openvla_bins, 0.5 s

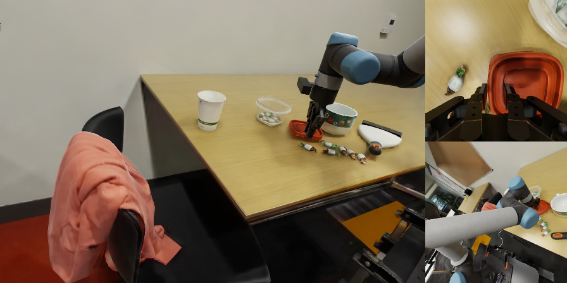R 321 -37 913, -15 85 50, 12 -49 86, 24. Camera 419, 15 -85 -50

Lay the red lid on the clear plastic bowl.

132 100 105 128 128 128 1
